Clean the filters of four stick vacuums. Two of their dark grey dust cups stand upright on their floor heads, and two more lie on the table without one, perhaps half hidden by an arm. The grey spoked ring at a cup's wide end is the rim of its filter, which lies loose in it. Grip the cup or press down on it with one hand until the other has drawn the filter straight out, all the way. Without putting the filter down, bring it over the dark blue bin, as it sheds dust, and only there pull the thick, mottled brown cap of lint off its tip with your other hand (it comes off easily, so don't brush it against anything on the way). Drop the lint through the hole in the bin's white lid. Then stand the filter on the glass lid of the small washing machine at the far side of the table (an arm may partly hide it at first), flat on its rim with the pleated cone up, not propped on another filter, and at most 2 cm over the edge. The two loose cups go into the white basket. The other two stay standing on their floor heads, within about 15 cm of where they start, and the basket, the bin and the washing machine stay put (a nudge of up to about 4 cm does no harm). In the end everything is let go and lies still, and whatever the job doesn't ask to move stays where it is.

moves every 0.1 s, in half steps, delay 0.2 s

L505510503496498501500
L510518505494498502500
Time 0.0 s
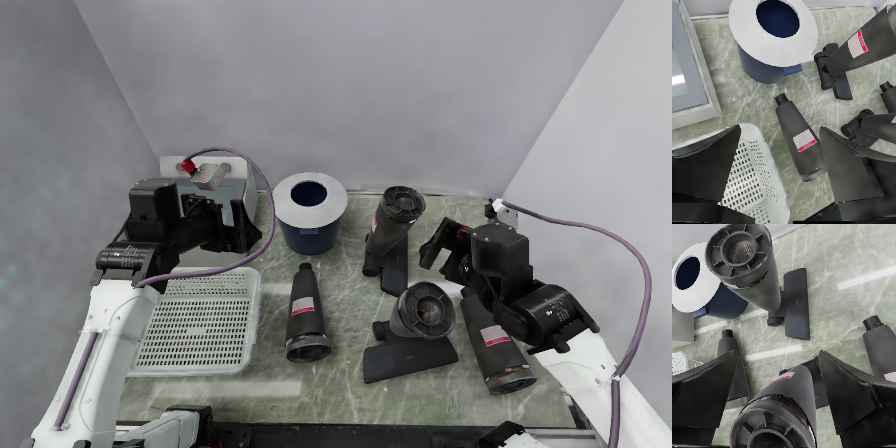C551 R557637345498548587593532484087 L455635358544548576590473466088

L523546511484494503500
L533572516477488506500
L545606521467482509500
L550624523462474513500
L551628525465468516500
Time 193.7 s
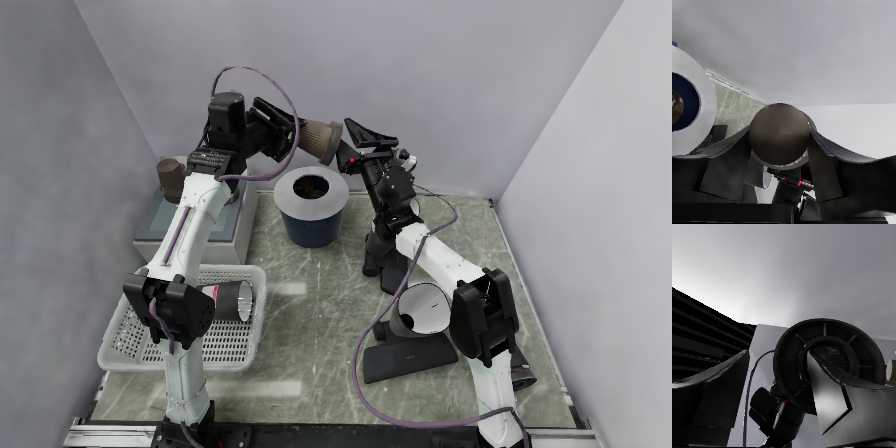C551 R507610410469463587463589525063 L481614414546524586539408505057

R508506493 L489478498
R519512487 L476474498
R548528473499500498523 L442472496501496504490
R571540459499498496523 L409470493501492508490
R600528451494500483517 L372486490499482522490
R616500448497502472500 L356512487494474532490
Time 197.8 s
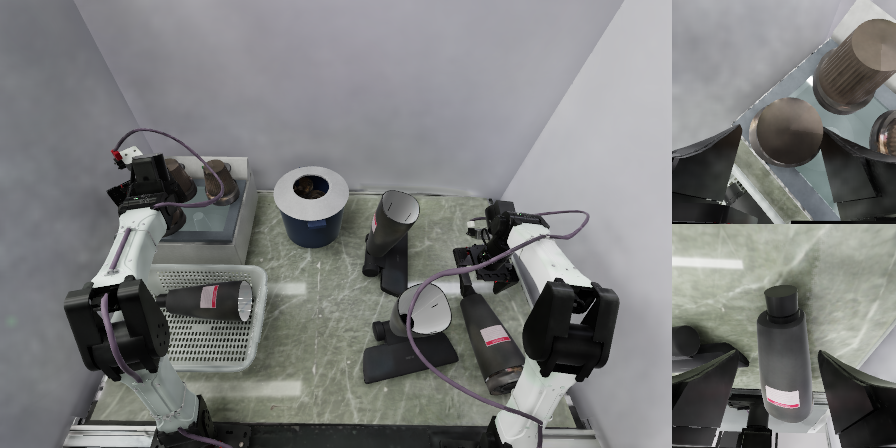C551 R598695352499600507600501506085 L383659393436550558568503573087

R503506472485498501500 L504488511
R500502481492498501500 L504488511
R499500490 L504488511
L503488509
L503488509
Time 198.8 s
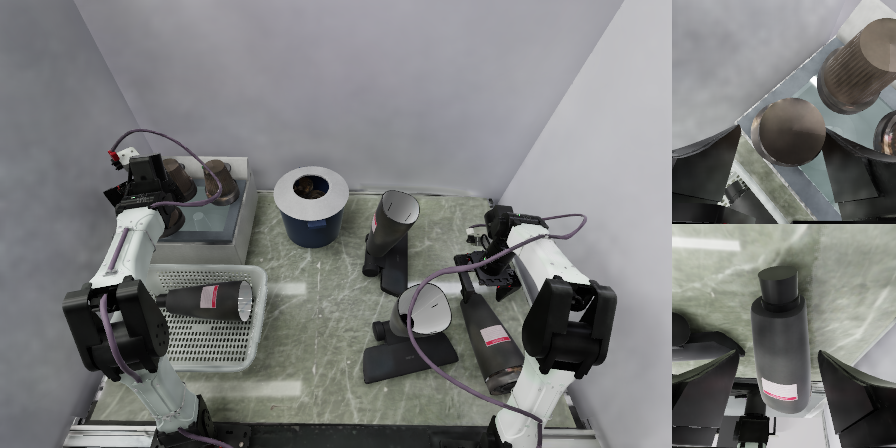C551 R599696348499600499600501507085 L383658393436550558568502574087

hold
hold
hold
hold
hold
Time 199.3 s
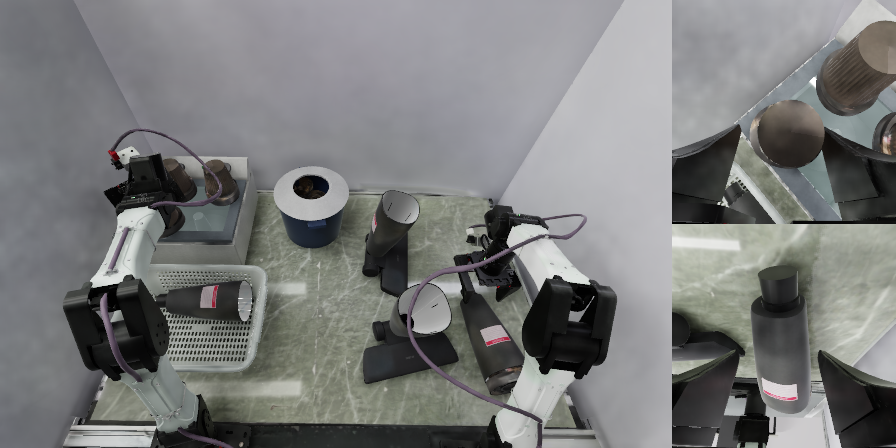C551 R599696348499600498600501507085 L383658394435549558568501574087

hold
R501498504
R501498502
R499506503
R499514503502496499500
R499534503
R499550503
R502540506
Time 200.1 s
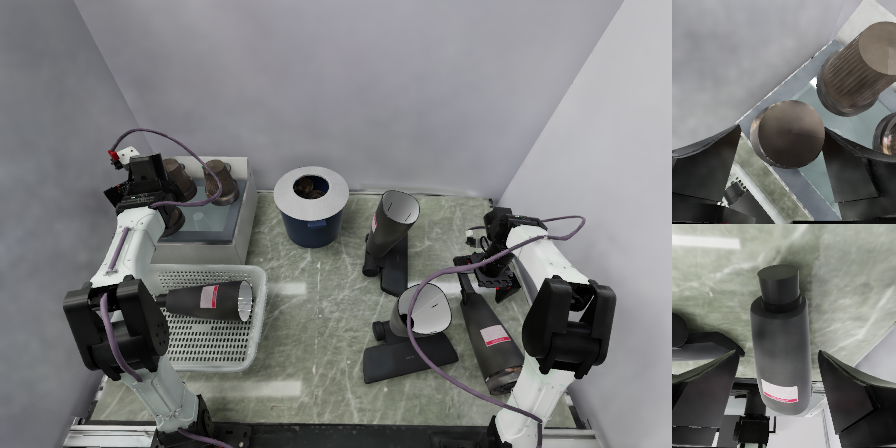C551 R599698347499600498600501507085 L383658394435549558568501574087

R503540509
R502540512
R503546508
R502540506
R502538506
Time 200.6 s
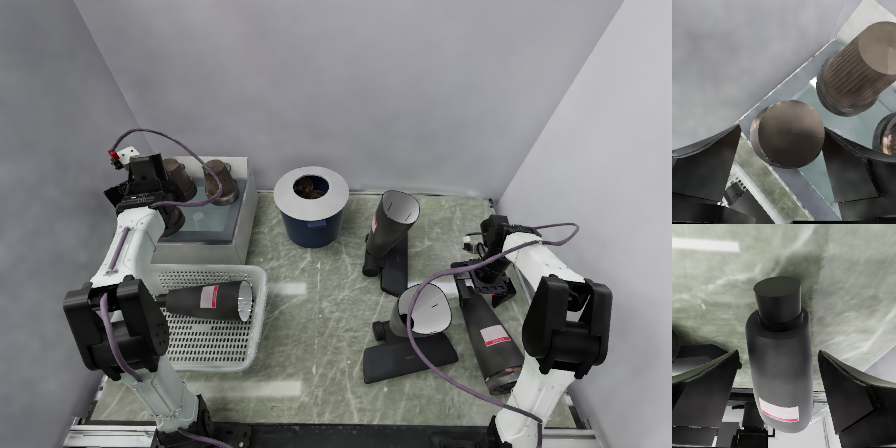C551 R599704347499600499600501507085 L383658394435549558568501574087

R502536506
R501538502
R501538502
R501536502
R502534499
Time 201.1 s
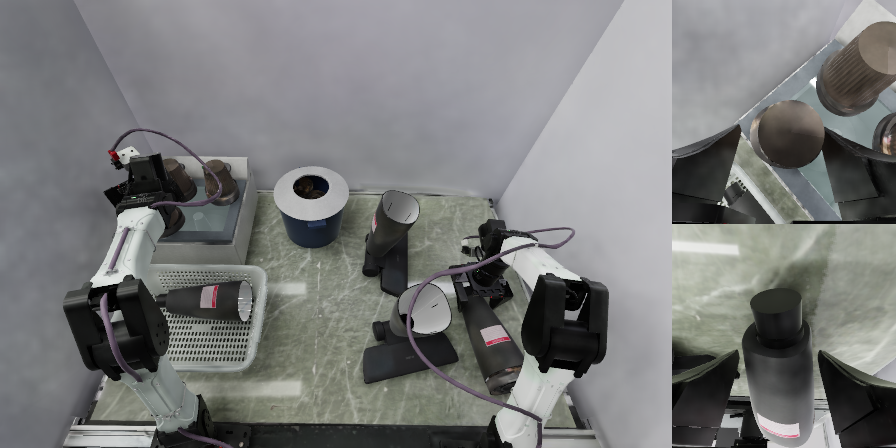C551 R599708347499600500600501508085 L383658394435549558568501574087

R502532499
R501528497
R502524499
R501520497494496500500
R501518497494498500500
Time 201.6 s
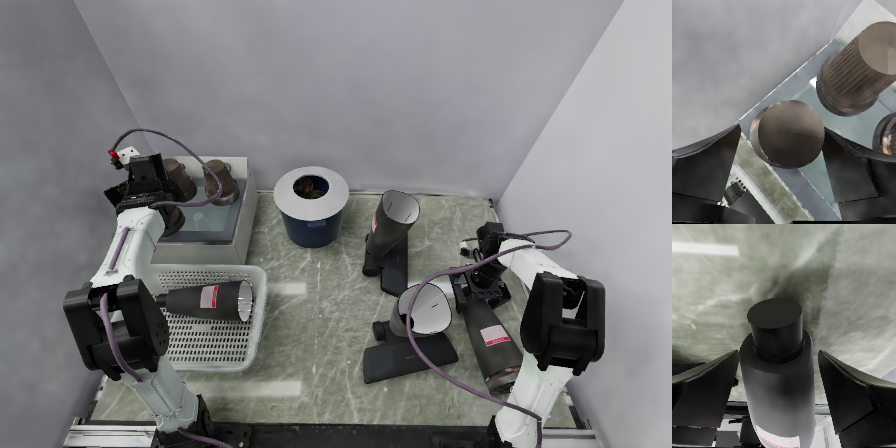C551 R599711347499600501600501508085 L383658394435549558568501574087

R499518498494498500500
R502516499
R500512500
R501504502
R502498506
